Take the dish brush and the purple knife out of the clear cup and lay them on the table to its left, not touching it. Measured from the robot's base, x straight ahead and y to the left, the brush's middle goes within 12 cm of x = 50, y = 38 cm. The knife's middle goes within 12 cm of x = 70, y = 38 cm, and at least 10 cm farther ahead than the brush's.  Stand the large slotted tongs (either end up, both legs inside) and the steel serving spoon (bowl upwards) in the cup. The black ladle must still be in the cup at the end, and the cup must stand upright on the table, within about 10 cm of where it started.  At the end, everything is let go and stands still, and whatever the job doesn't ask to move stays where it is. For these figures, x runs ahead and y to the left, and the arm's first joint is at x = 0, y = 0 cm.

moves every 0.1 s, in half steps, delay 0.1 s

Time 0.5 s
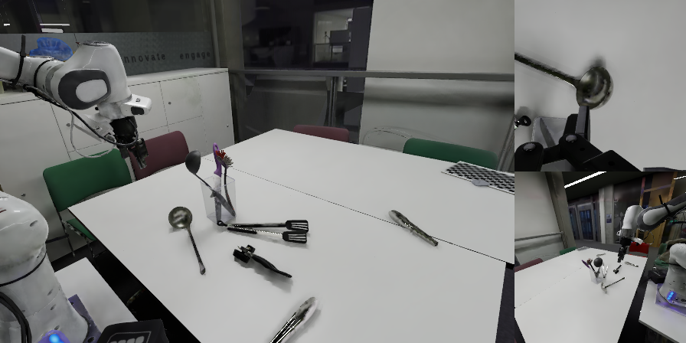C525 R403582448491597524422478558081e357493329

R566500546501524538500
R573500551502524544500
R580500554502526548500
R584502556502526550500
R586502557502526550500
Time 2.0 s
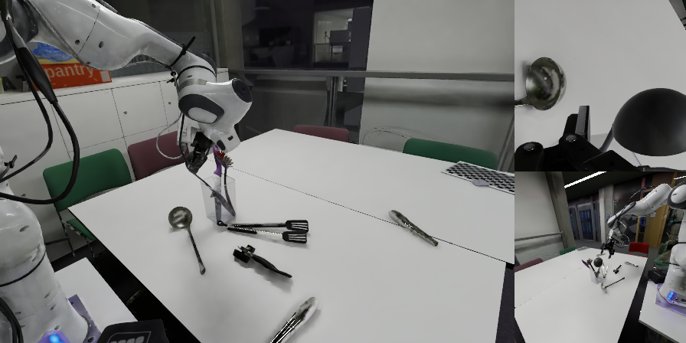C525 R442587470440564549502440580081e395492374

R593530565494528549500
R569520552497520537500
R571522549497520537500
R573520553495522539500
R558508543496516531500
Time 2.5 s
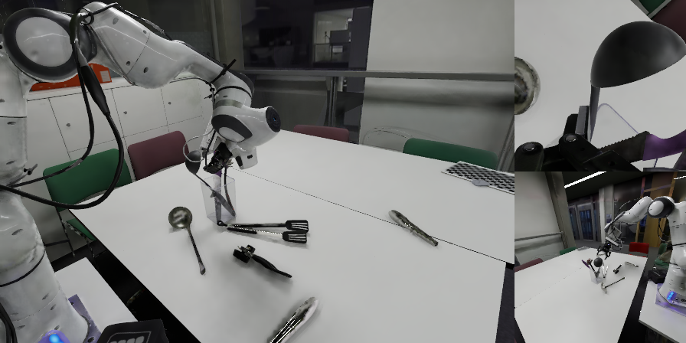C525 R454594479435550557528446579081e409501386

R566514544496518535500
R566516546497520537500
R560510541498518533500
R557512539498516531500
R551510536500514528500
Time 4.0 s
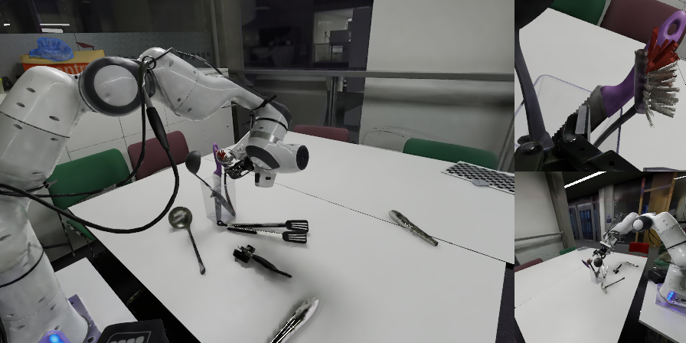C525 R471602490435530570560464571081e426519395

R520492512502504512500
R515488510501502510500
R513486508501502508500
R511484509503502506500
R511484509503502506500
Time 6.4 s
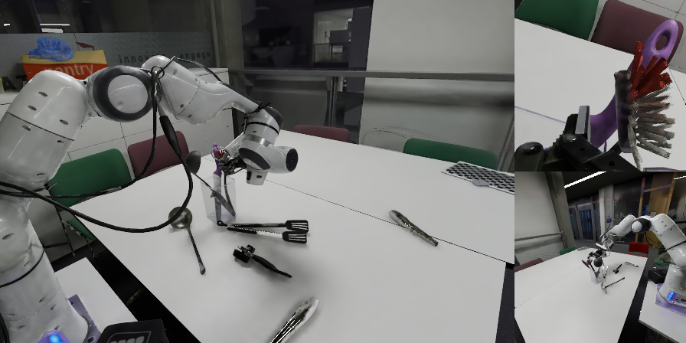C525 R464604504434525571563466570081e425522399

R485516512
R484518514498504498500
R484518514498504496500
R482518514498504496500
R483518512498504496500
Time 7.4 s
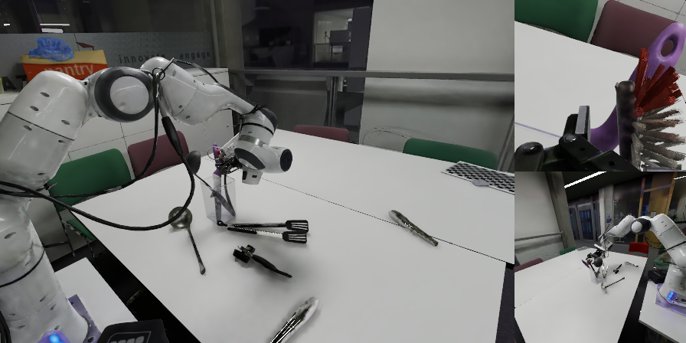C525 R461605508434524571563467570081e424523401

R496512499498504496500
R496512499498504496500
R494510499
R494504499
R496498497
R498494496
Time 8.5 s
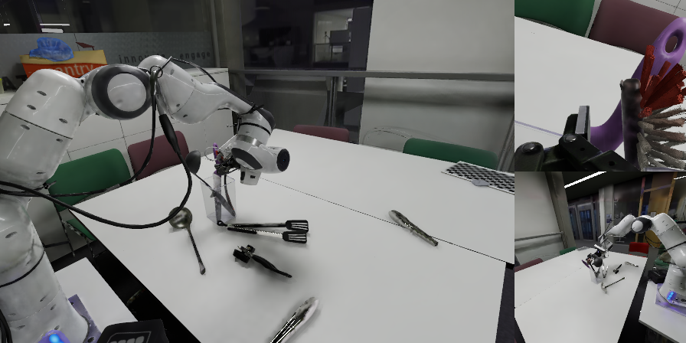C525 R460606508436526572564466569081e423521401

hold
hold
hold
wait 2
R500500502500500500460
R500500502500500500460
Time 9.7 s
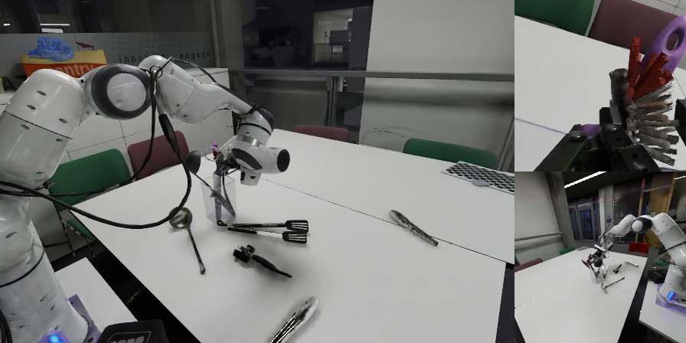C525 R460606507436526572564466569041e423521401

R500500502500500500460
R500500502500500500460
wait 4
R500494502
R501488504
R501476506498502500490
R501462508496502501490
R503446510494504501490
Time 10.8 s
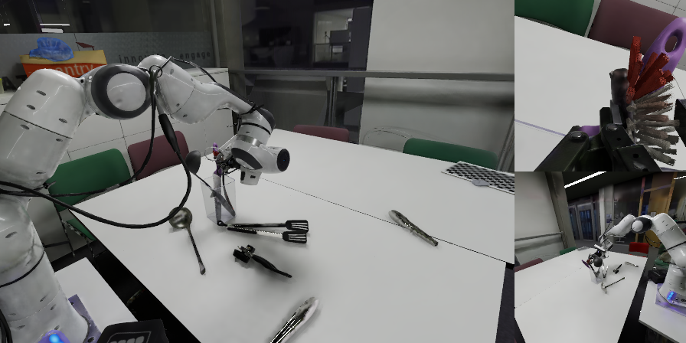C525 R460605508436526572564466569040e423520400

R505436509490504503490
R504424514488506504490
R500418514486506502490
R493416521482508502490
R485416526478508501490
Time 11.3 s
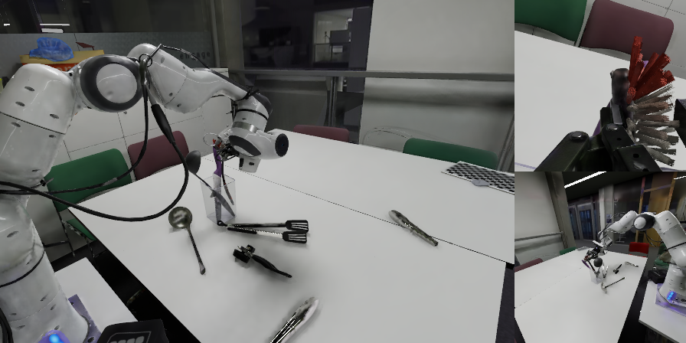C525 R461592512438528574567468568040e419515399

R474420532474508499490
R466428537469508498490
R457440544463512497490
R452452549461514495490
R444468552457516494490
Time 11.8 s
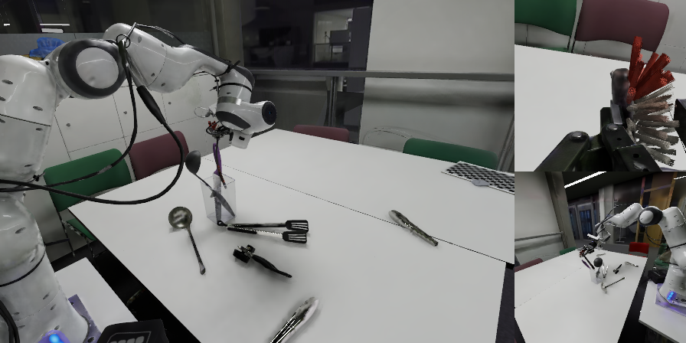C525 R454578522444539573571478567040e410509398

R442480554455516492490
R442496554452518490490
R446508551452520488490
R450524549452520486490
R451536545452522484490
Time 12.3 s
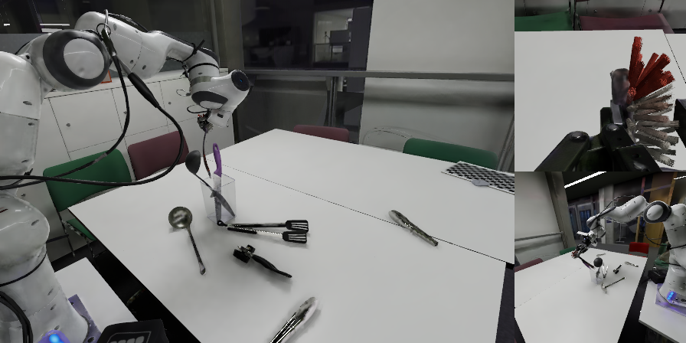C525 R441577533454561565577491563040e400506400

R453550538454522484490
R454560534454524484490
R475548523466518488490
R478556519470518488490
R479564513472520487490
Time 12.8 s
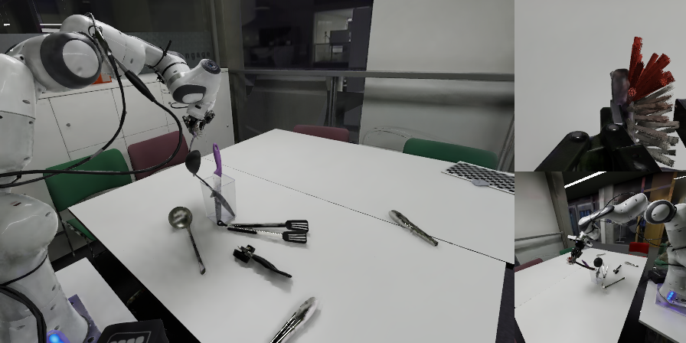C525 R429585539466578553583499556040e392507405

R487560508474518487490
R476568503474518487490
R469574498476518487490
R469578492476518487490
R466584486476518487490
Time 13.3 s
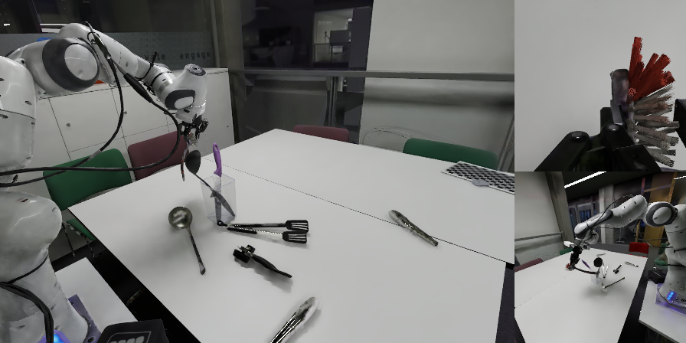C525 R422597541476586544588501547040e387509409

R465586482478518487490
R467588480478518487490
R480564482484514488490
R480564482484514488490
R477568481482516488490
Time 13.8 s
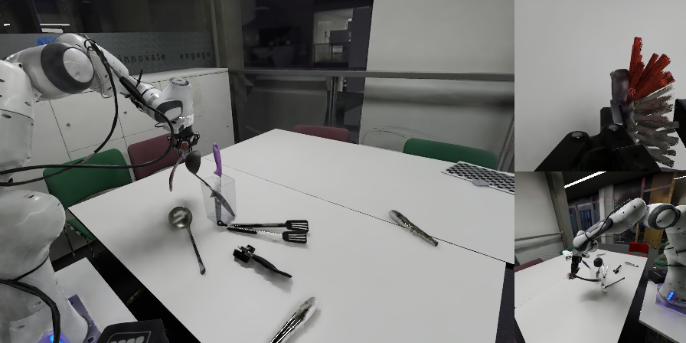C525 R414610539483592537592501540040e382511412

R471578480480518486490
R480562484484514488490
R478566485484514488490
R478570485484514488490
R474576483482516486490
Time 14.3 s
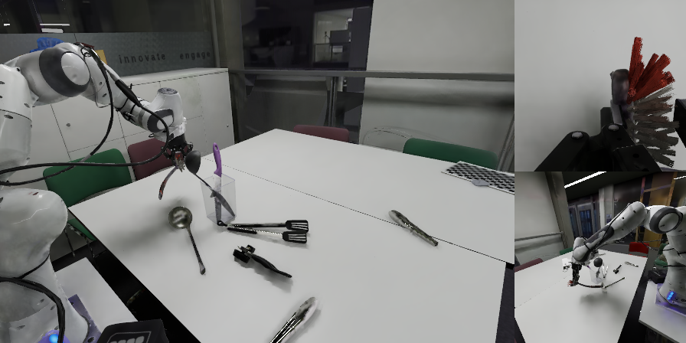C525 R407621537490595529595500532040e376514416

R472586484482516486490
R470592486482516486490
R478582489484514486490
R485580492486512488490
R491574495488510487490
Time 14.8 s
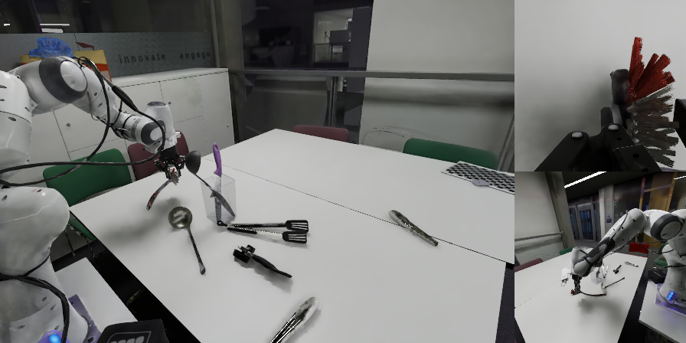C525 R398638533497598518597498524040e370520420

R496562501491510489490
R501556504493508491490
R505548507495506491490
R507542509497504492490
R509532509497504492490
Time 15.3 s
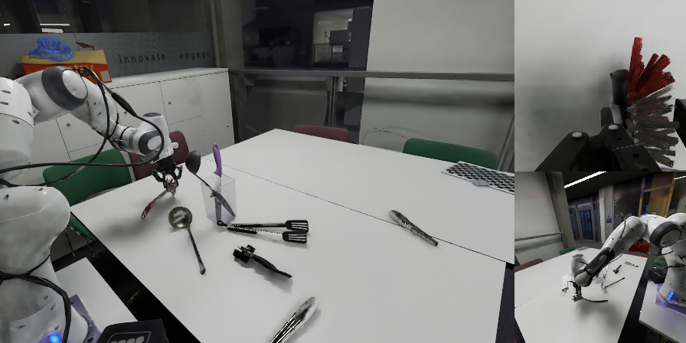C525 R396648531501599514598497520040e367525423

R511528509497502494490
R511524509499502494490
R511522511e488526514
R509522509e487526512
R507522509
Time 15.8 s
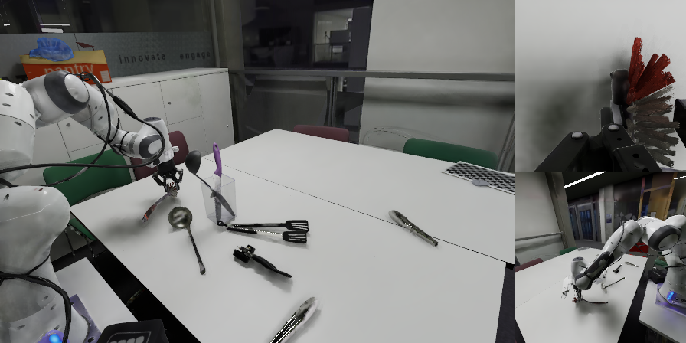C525 R396651531502599514598495519040e366528425

R504524512
R504520512
R506514511
R506510511
R505506509
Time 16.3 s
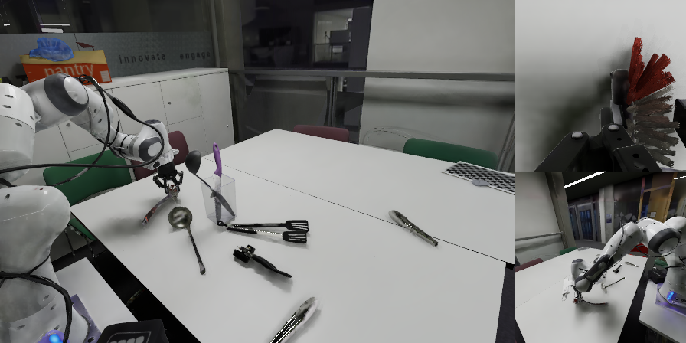C525 R396654531503599513598494519040e365530426

R505506509
R503506506
R502504504
hold
hold
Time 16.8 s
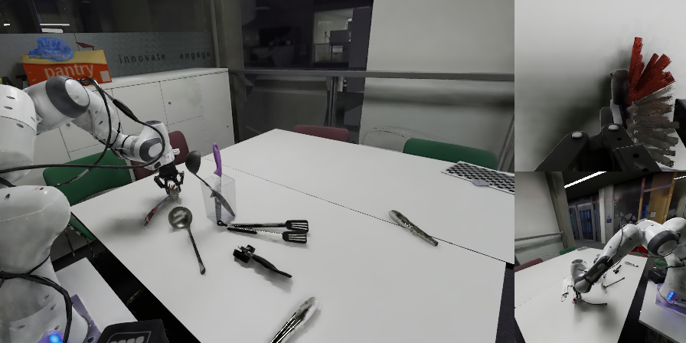C525 R397655533504599514598493519040e364531427

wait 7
R498498496
R498498496
R498498496
R498498496
R498498496
R498498496
R498498496
R498498496
R498498496
R498498496498498500540
R498498496498498500540
R498498496498500500540
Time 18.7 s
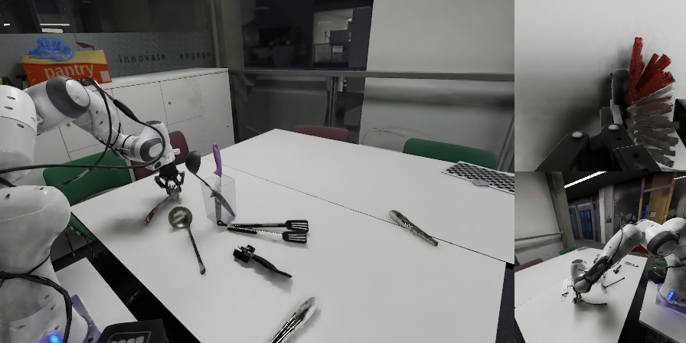C525 R397655533504599514598494519048e365532427

R498498498500500500533
R500500498500500500524
R500502498500500500516
R502502498500500500507
hold
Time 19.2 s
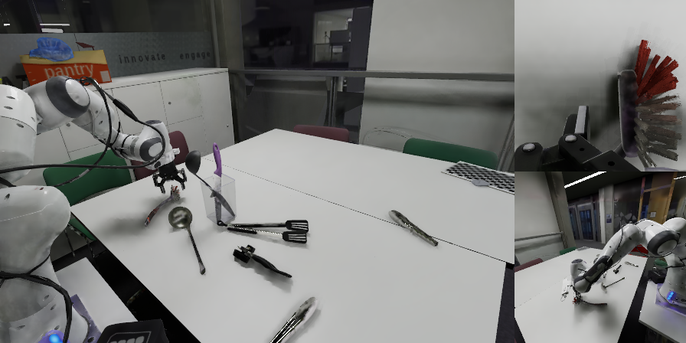C525 R397654533504599514598494519081e365531426

hold
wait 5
R500492500
R500484498
R499468496
R499454492
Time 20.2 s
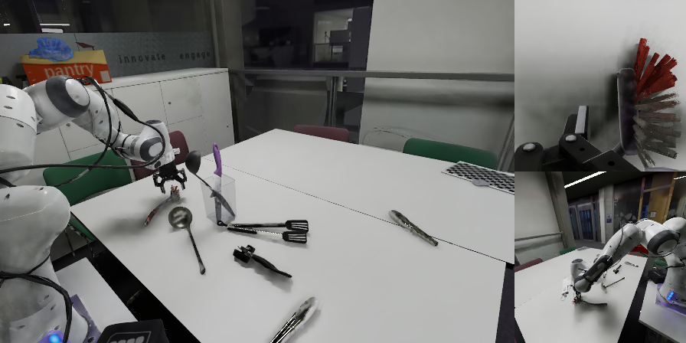C525 R397654533503599514598494519081e365530426

R502438488
R506426481
R518410471
R528398464
R541392456498498496500
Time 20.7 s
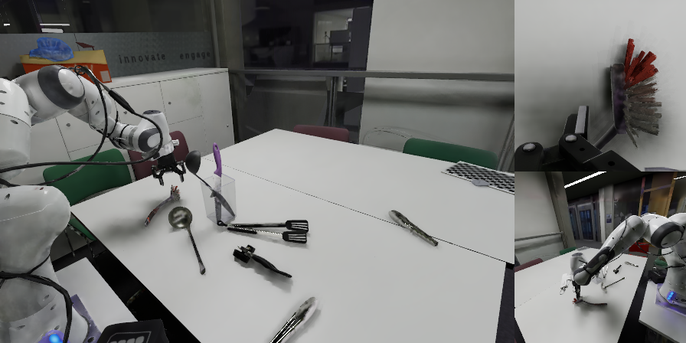C525 R398642532502599515598495518081e366523422

R552388451498500498500
R565388445500500498500
R575390442
R585392439500500500500
R589392440500500500500
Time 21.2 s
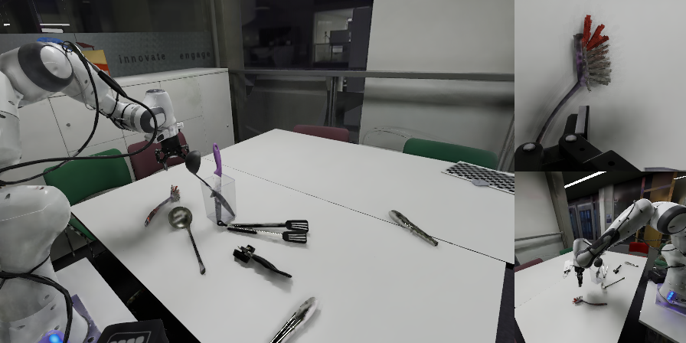C525 R410619525502598517598495518081e370510411

R593392440502500502500
R595392441
R592400444504498501500
R590410446506498503500
R586428450511496505500
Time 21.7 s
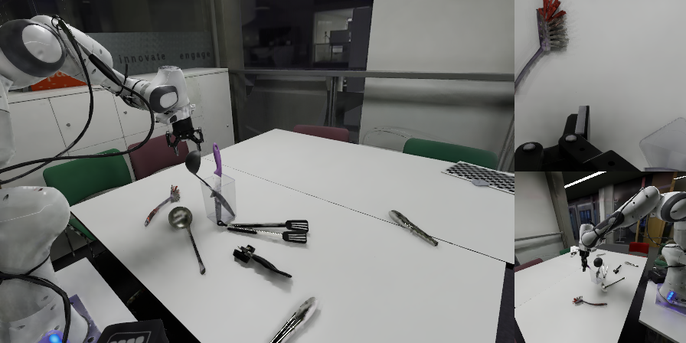C525 R428599516499598522598497519081e377501401

R583444453513494506500
R558466466511496507500
R555478473517494510500
R557484476522490513500
R568492477530488516500
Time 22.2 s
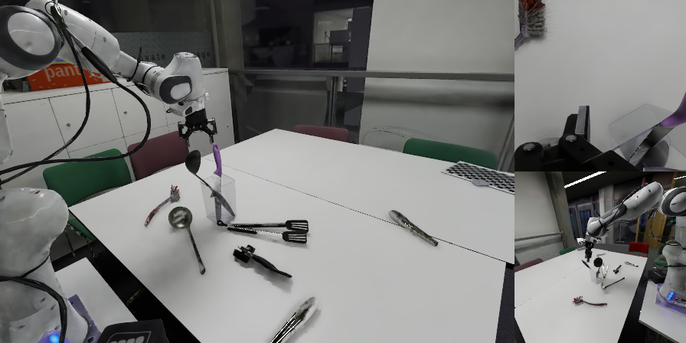C525 R442591509493595531597500524081e383497393

R574498476532488516500
R556502483526490513500
R545506488524490511500
R532506496521490509500
R528506498519492510500
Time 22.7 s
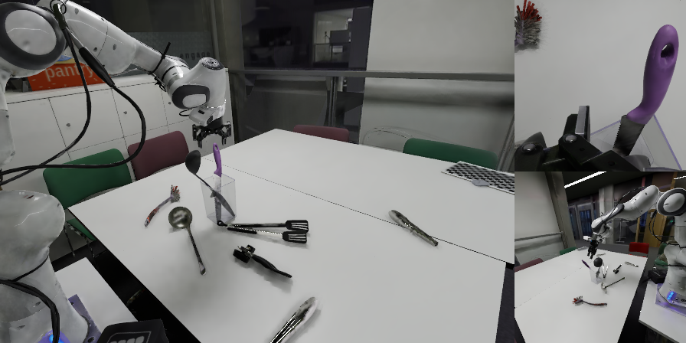C525 R452591504483588545595503531081e388496391

R522506501513496508500
R522508501509496507500
R521510503509496507500
R523512505509496505500
R527514505509498505500
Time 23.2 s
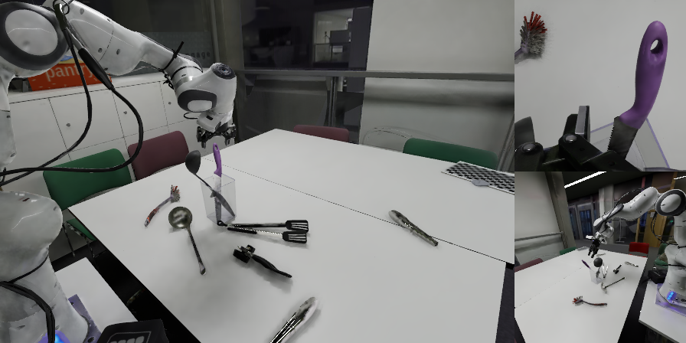C525 R456590502476582553593504536081e391496390

R529516504507498505500
R529516504507498507500
R525516507505498505500
R522514511
R516512514
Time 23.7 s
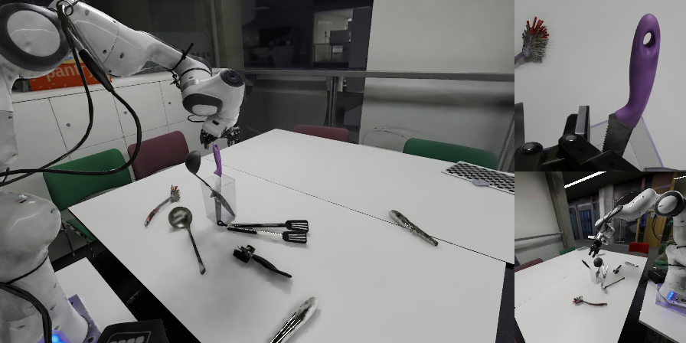C525 R458591501473578556592505538081e392497391

R514510516
R512510519
R514510516
R516510514
R513508510
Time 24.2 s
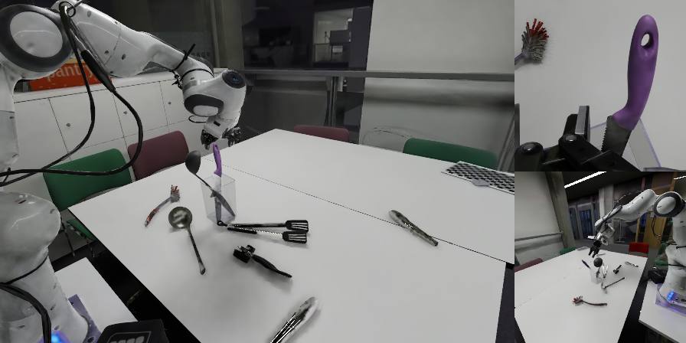C525 R459591502472578556592505538081e393498392

R511506505
R506500501
hold
R500494498
R498496496
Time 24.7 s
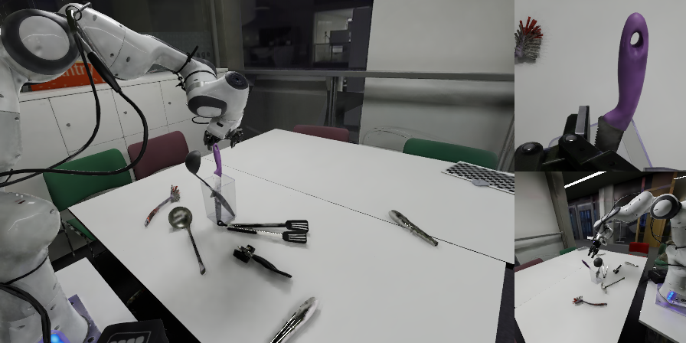C525 R461592503473578556592505538081e394499394

R496498497
R494498497
R494498497
R494498497
R494498497
R494498497
R496498497
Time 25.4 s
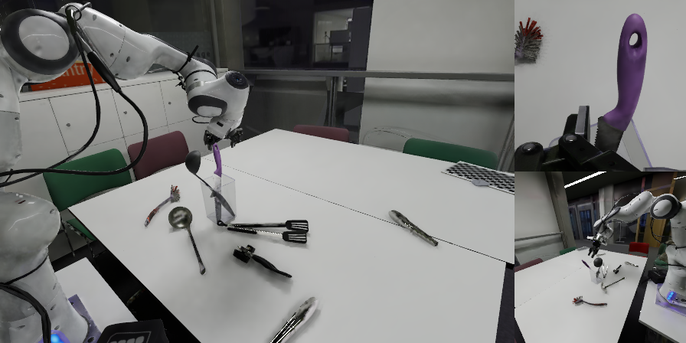C525 R460592503473578556592505538081e394499394

R498498496
R498498496
R498500496
R498500496
hold
hold
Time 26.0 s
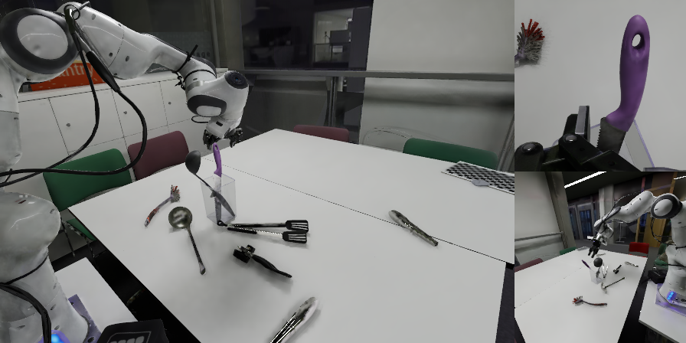C525 R460592503472578556592506538081e394499394

hold
hold
hold
R499512506500500498485
R496522515500500498485
R489542528500500498488
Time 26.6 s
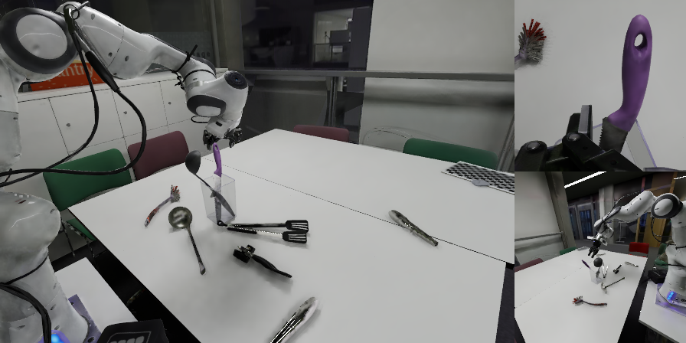C525 R459592503472578556592506538068e393499394

R485558542
R491554539
R494558543
R497554543
R500548544
